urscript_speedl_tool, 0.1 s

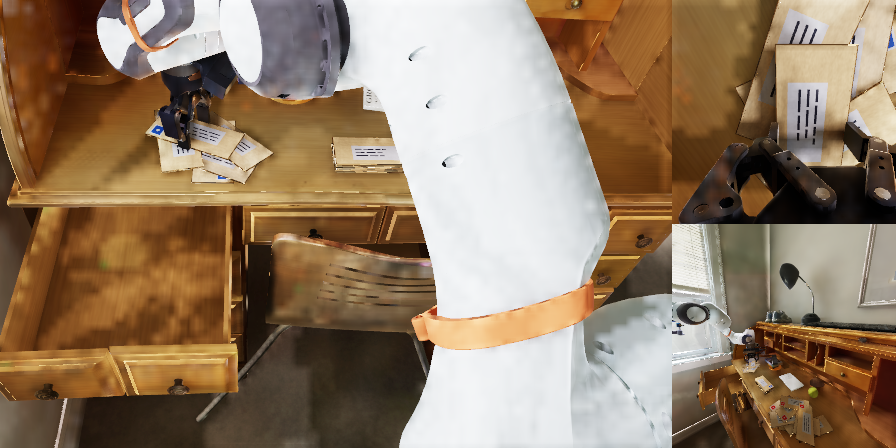R -171 695 774, 4 100 2, -32 3 -95, 69. Camera 713, 9 76 64, 99 -11 0

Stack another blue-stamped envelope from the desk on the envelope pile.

speedl(in_tool([0.015, 0.002, -0.056, -0.03, 0.00, 0.00]), a=5)
rq_move(138)
